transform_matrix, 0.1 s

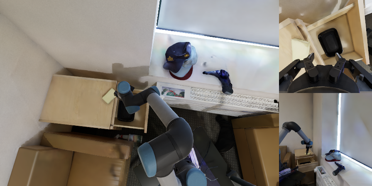R 646 119 50, 0 14 -99, -86 -50 -7, 71. Camera 377 134 1226, 21 -12 -97, -51 -86 0
matrix: 0.503 -0.864 0.002 0.646 -0.857 -0.498 0.136 0.119 -0.116 -0.070 -0.991 0.050; gripper: 0.071

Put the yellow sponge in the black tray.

matrix: 0.366 -0.930 0.001 0.703 -0.929 -0.366 0.054 0.160 -0.049 -0.021 -0.999 0.063; gripper: 0.082
